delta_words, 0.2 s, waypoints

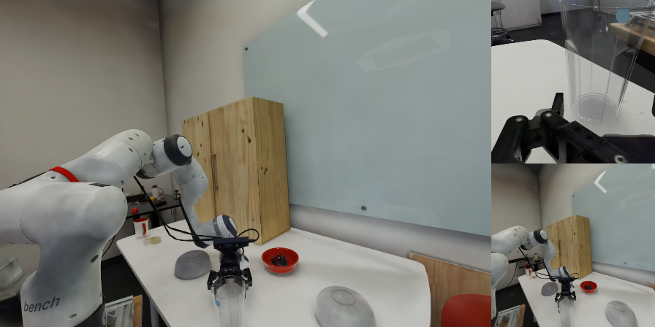R -76 447 598, 6 23 -97, -100 -1 -6, 87. Camera 511, 0 5 100, 100 6 0

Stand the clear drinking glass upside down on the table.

R right 2 down 5 near 8 ccw 1 open 1
